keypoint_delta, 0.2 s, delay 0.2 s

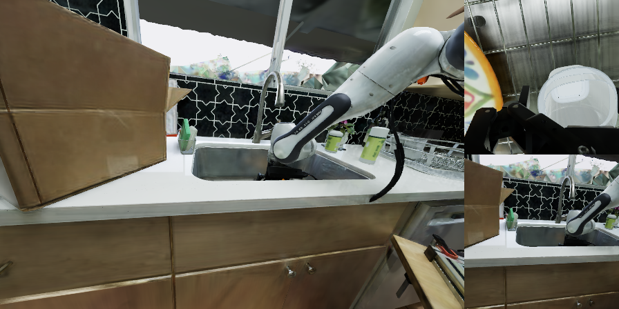R 223 394 602, 1 100 -1, -100 1 -1, 88. Camera 212, 3 33 94, 100 -10 0

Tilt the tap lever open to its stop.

R516452495501502510492499506
